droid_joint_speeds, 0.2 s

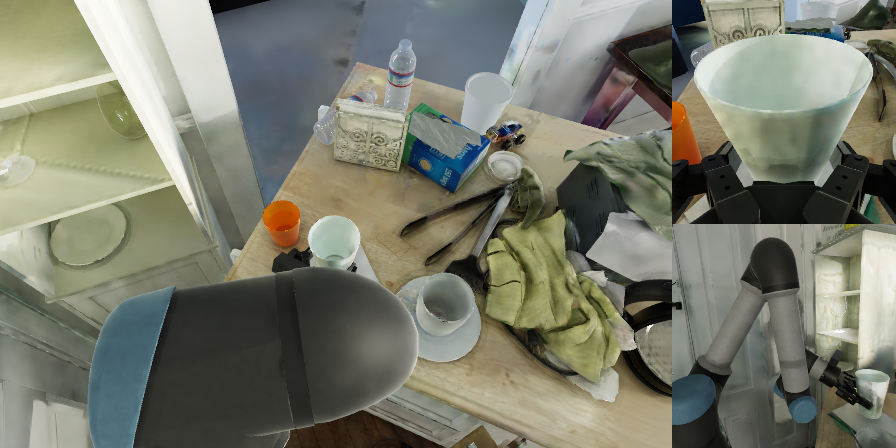R joints -200 -57 140 -231 -126 20, 473 -179 81, 45 -78 -43, -86 -50 0, 73. Camera 144 4 822, 45 -26 -85, -50 -87 0

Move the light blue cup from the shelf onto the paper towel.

[0.00, 0.03, 0.00, -0.03, 0.00, 0.00, 0.61]
